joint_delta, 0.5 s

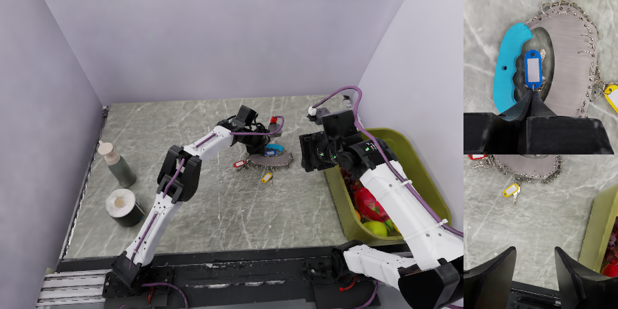R joints 16 64 67 -53 2 4, 267 -228 234, 63 15 -77, 22 -98 -1, 45. L joints -37 152 130 -30 32 36, 453 -127 29, 9 -75 -66, -99 -11 -2, 2. Camera -141 19 881, 57 -2 -82, -6 -100 -2

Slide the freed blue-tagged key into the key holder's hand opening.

R500500500500500500501 L462397272705383555498
